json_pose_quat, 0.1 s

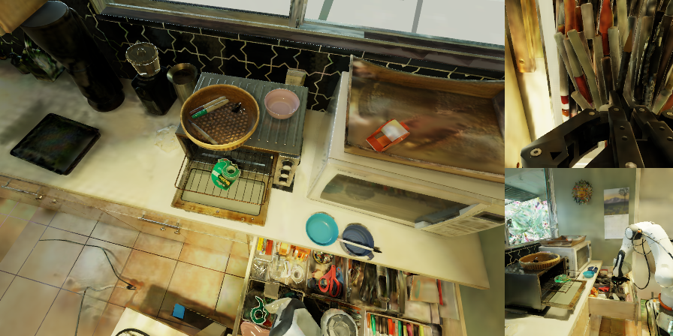R 363 -424 -132, 2 -21 -98, 99 13 0, 7. Camera 362 -122 882, 43 16 -89, 34 -94 0
{"arm": {"position": [0.363, -0.424, -0.132], "rotation": [0.078, 0.655, 0.748, -0.071], "gripper": 0.007}}

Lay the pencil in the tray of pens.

{"arm": {"position": [0.361, -0.421, -0.129], "rotation": [0.076, 0.655, 0.748, -0.070], "gripper": 0.000}}
